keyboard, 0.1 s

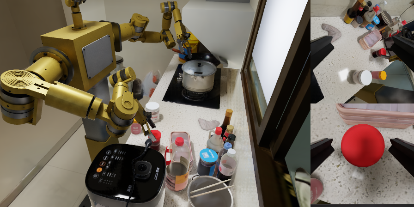R -2 761 817, 48 88 2, 4 0 -100, 89. L 195 466 1195, 17 63 -76, -58 -56 -60, 91. Camera 873, 0 56 83, 100 0 0

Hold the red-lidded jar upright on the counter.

R> d1 f1 z2
